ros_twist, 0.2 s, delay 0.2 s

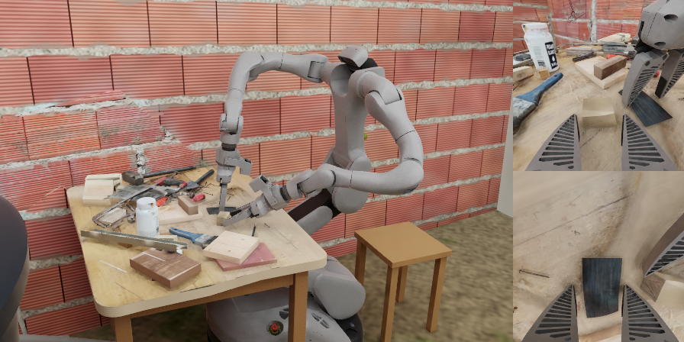R 519 -32 18, 13 -4 -99, 29 96 0, 81. L 522 88 21, 69 -50 -52, -59 -81 1, 76. Camera 985 1693 816, -31 -89 -34, -94 33 0

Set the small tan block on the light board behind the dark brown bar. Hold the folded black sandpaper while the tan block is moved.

right_twist: {linear: {x: 0.000, y: 0.001, z: -0.001}, angular: {x: 0.00, y: 0.01, z: 0.00}}
right_gripper: {position: 0.054}
left_twist: {linear: {x: -0.001, y: -0.004, z: 0.004}, angular: {x: -0.01, y: -0.01, z: -0.02}}
left_gripper: {position: 0.044}
